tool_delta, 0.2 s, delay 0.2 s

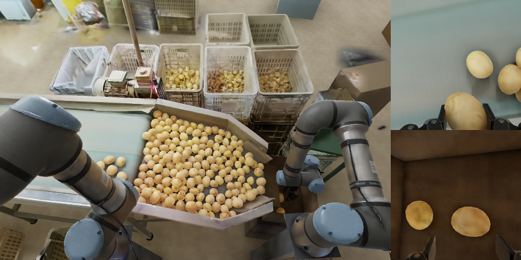R 517 1383 440, -24 92 -30, 9 33 94, 72. L -673 890 405, 2 100 0, 96 -2 -28, 46. Camera 950, -2 83 56, 100 3 0

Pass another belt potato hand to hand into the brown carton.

R512445343489488501501 L545601448485501497460
